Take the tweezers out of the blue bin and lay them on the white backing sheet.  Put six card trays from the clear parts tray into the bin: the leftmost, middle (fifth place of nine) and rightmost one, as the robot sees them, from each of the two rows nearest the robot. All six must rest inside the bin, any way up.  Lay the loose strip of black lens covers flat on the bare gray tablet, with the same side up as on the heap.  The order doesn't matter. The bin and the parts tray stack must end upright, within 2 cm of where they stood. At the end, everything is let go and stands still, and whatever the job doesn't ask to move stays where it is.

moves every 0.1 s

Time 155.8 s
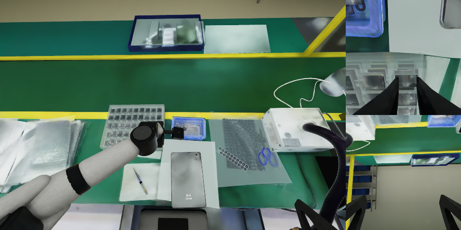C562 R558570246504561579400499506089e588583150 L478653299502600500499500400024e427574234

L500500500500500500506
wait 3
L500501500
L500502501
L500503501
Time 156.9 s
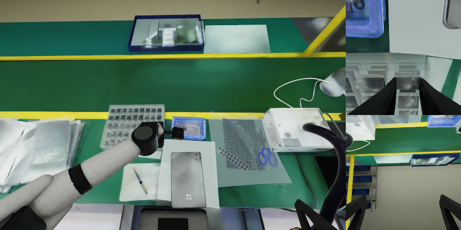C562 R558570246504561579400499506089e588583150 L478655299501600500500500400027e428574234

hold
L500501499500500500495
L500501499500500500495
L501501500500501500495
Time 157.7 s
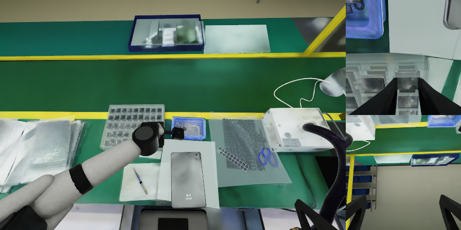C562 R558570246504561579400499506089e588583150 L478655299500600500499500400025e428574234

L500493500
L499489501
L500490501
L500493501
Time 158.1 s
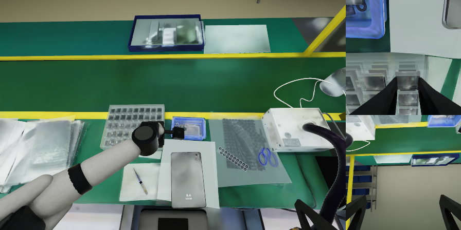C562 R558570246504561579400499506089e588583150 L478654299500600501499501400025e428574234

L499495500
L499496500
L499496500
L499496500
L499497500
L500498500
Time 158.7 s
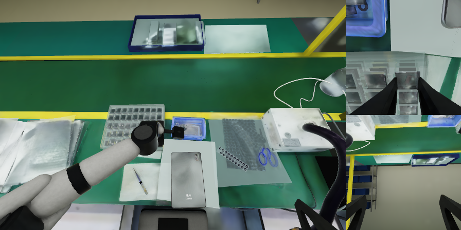C562 R558570246504561579400499506089e588583150 L478653299501600501499501400025e427573234

hold
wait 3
L500490500
L500481500
L510472506504501499500
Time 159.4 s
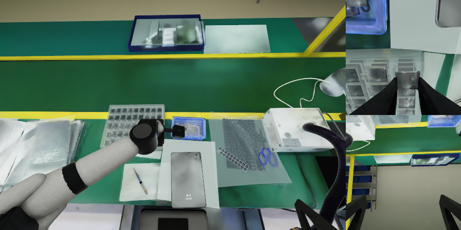C562 R558570246504561579400499506089e588583150 L478648299501600501499501400025e427571234

L519471510507502497500
L529483515507503495500
L531495521507502495500
L535500523508502496500
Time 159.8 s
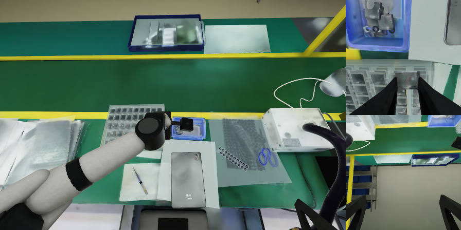C562 R558570246504561579400499506089e588583150 L488641305506599509497510400025e431570236

L524503513505502497500
L524504512505503497500
L526505519507502497500
L533505521507502496500
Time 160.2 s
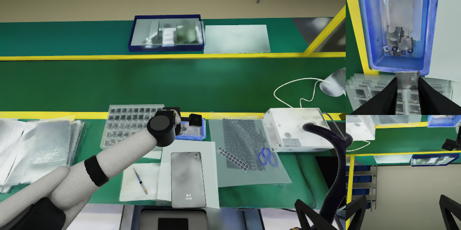C562 R558570246504561579400499506089e588583150 L495642311509598516496516401025e437573237

L526503511504503496500
L516511507503502498500
L508520508
L509523505
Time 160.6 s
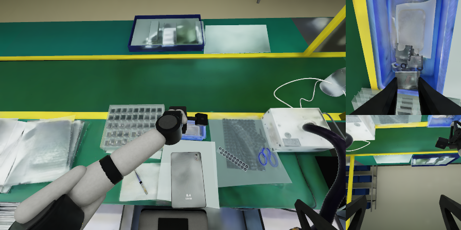C562 R558570246504561579400499506089e588583150 L502647315513597519494520402024e444576238

L512517503
L510509504
L506509503
L504510502
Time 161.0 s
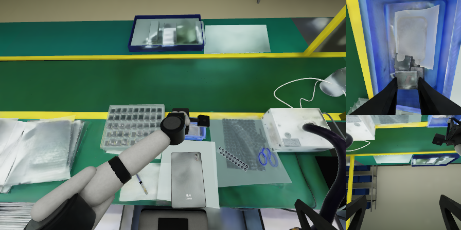C562 R558570246504561579400499506089e588583150 L505651315513597519494520402024e448578238

L503510502
L503509502
L504508502
L504509501
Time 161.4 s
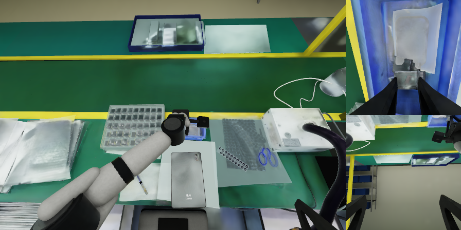C562 R558570246504561579400499506089e588583150 L505654316513597519494520402024e449579238

L504508501
L503505501502501500514
L502502501502501500509
L501502501
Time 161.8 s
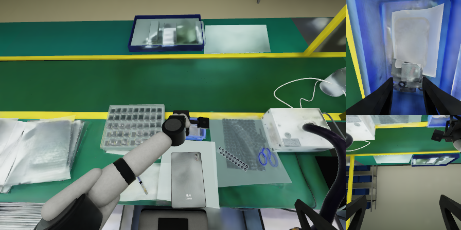C562 R558570246504561579400499506089e588583150 L505656316513597519494520402034e450580237

L502501501
L502502501
hold
hold
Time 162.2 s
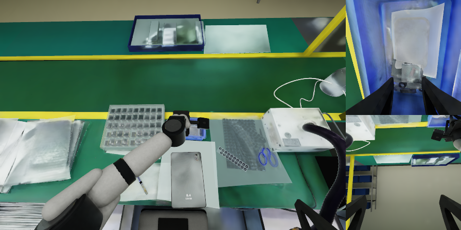C562 R558570246504561579400499506089e588583150 L506656316513597520493521403034e450580237

hold
hold
hold
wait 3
L499489500
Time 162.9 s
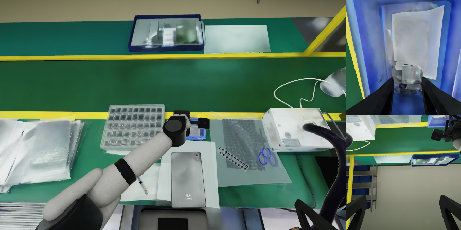C562 R558570246504561579400499506089e588583150 L506656316513597520493521403034e450580237

L500478500
L499465500
L496458501
L482466498497498500495
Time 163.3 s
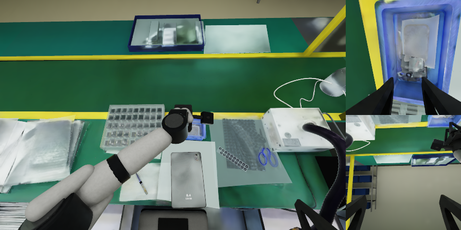C562 R558570246504561579400499506089e588583150 L507643316515597521493522403032e446575238

L469477493494498501495
L468489493494497502495
L466498492493497502495
L467500489492498501495
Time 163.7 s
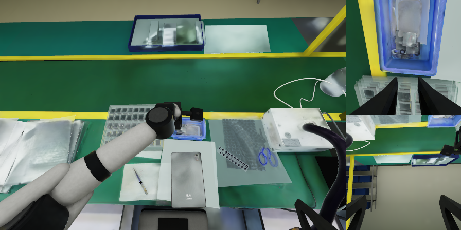C562 R558570246504561579400499506089e588583150 L496639313513598513496514401023e438571238

L467501490492498501500
L464502491492497502500
L470501490493498501500
L474499492494499500500
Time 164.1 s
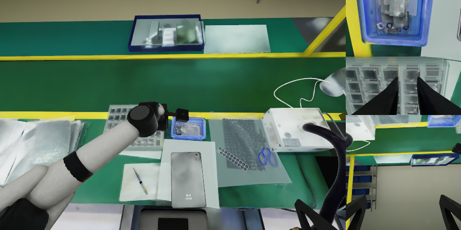C562 R558570246504561579400499506089e588583150 L483640310511599504499504400022e431570236

L482499494495499500500
L489504496497499501500
L494508497498500502500
L495509497
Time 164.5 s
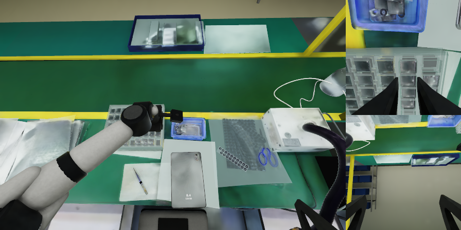C562 R558570246504561579400499506089e588583150 L479642310509600501500501400022e429569236

L496509497499500502500
L498508498
L499510497499500502500
L499509498
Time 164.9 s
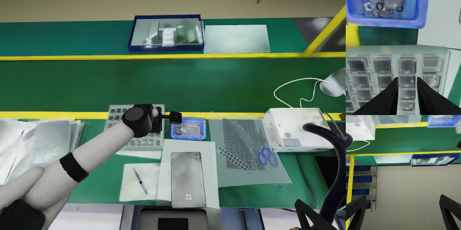C562 R558570246504561579400499506089e588583150 L478645309507600501500501400022e430570236

L500508498499500502500
L500506499
L501504498
L501502498
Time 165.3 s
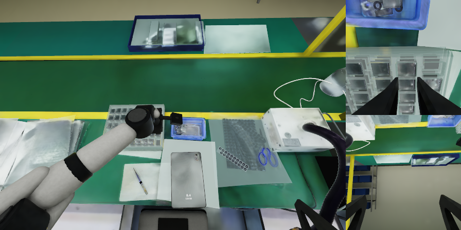C562 R558570246504561579400499506089e588583150 L478646309506600500500500400022e431571236

hold
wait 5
L500505500500500501495
L500510501500500502495
L501509501
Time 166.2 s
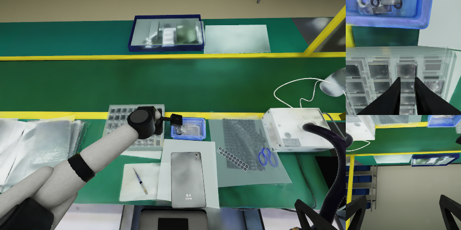C562 R558570246504561579400499506089e588583150 L477649309504600500500500400017e432572236

L502507500
L501506501501500501500
L500506501
L501506500500500501500
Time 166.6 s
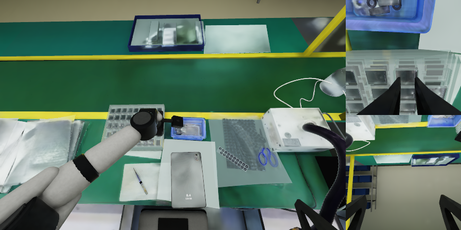C562 R558570246504561579400499506089e588583150 L478652309503600500500500400017e434573236

L500505501
L500504501
L501504500500500501500
L500502501
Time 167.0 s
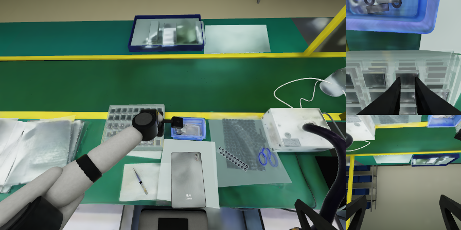C562 R558570246504561579400499506089e588583150 L478653309502600500500500400017e435574237

hold
hold
hold
hold
L499499501500500500511
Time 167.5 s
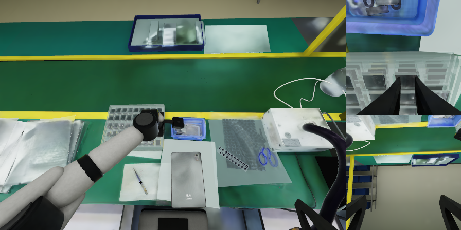C562 R558570246504561579400499506089e588583150 L478654309501600500500500400019e435574237

L500499501500500500511
L500499501500500500506
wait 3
L500501500
L500502500
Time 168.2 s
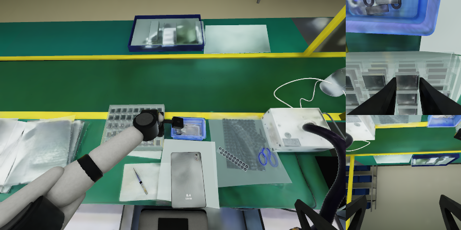C562 R558570246504561579400499506089e588583150 L478654309501600500500500400027e436574237

L500503500
L500503500
L501504499500500501500
L500505498
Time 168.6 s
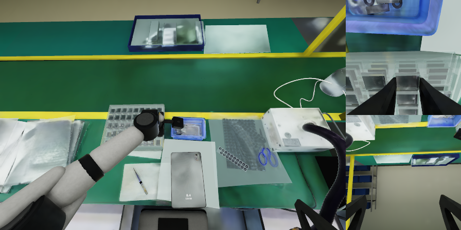C562 R558570246504561579400499506089e588583150 L478654309501600500500500400027e436574237

L501504499
L500503499
L500503499500500500495
L500503498500500500495
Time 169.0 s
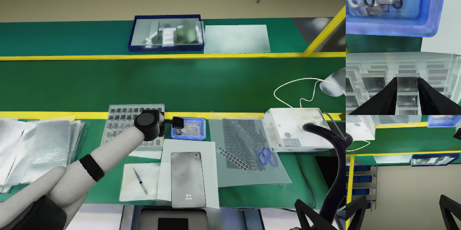C562 R558570246504561579400499506089e588583150 L478654310500600500500500400025e436574237

L499502499500500500495
L500502499500500500495
L499502498500500500495
L500500500500500500508
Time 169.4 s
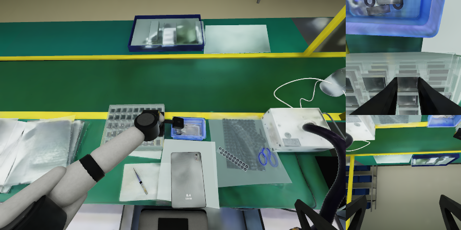C562 R558570246504561579400499506089e588583150 L478654310500600500500500400024e436574237

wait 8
L500498500
L500497500
L500494501
L500491501
L500492500
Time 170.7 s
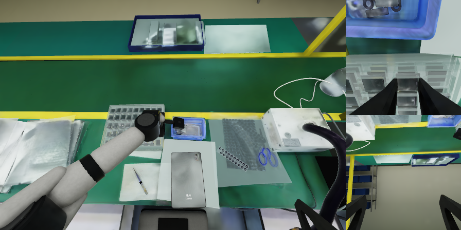C562 R558570246504561579400499506089e588583150 L478654309501600500499500400024e436574237

L498494501
L498495501
L499495501
L499495501
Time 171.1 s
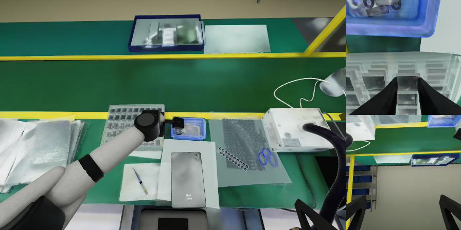C562 R558570246504561579400499506089e588583150 L478653309500600500499500400024e436574237

L500497501
hold
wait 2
L500490500
L500482500
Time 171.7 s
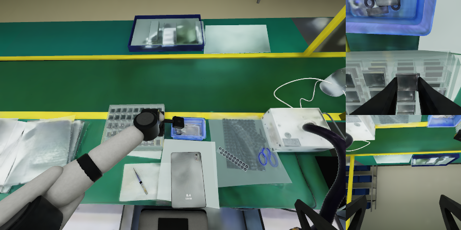C562 R558570246504561579400499506089e588583150 L478651309501600500500500400024e435572237

L508472504504501498500
L516469505507502497500
L527482508508503496500
L532495512509503496500
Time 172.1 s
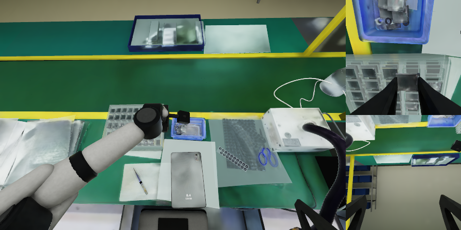C562 R558570246504561579400499506089e588583150 L485641311505600508497508400024e434569237

L535501511507503495500
L537504510507503495500
L536505513508503496500
L536506511507503496500
